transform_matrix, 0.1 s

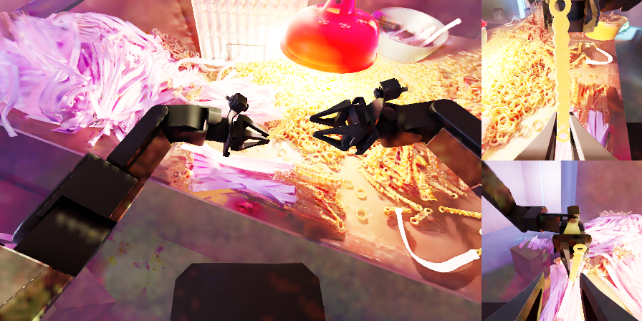R 493 -128 242, -1 100 0, 100 1 0, 37. L 516 -30 171, -2 -96 -29, -100 3 -1, 13. Base. Camera 219 27 577, 50 0 -86, -1 -100 0
right matrix: 0.003 1.000 -0.009 0.493 -0.005 0.009 1.000 -0.128 1.000 -0.002 0.005 0.242; gripper: 0.037
left matrix: -0.020 -1.000 -0.024 0.516 -0.287 0.029 -0.958 -0.030 0.958 -0.012 -0.287 0.171; gripper: 0.013
base: 0.000 0.000 0.000

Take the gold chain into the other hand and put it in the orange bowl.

right matrix: 0.002 1.000 -0.007 0.493 -0.008 0.007 1.000 -0.129 1.000 -0.002 0.008 0.243; gripper: 0.038
left matrix: -0.001 -1.000 -0.012 0.501 -0.131 0.013 -0.991 -0.046 0.991 0.000 -0.131 0.184; gripper: 0.000
